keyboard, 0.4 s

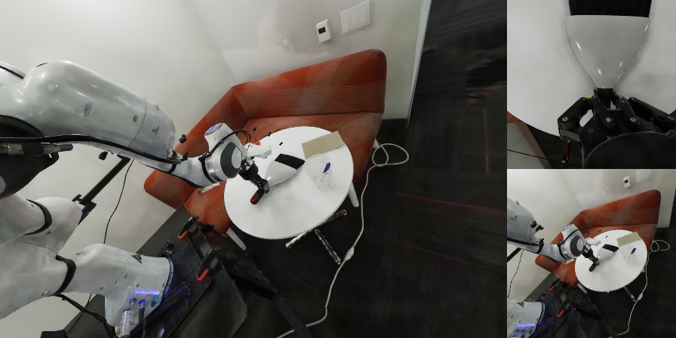R -248 549 444, 0 100 -1, 69 -1 -72, 35. Camera 574, -35 64 68, 88 48 0

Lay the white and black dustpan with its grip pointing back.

> z26
